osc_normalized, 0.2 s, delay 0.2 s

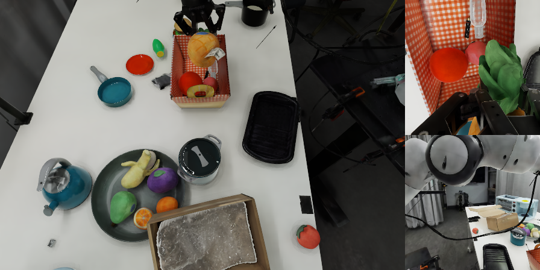R 597 -365 195, -13 25 -96, -84 48 24, 36. Camera 838 122 677, -19 -41 -89, -90 43 0

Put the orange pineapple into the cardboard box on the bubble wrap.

[-0.001, -0.003, 0.000, -0.002, 0.003, 0.001, 1.00]
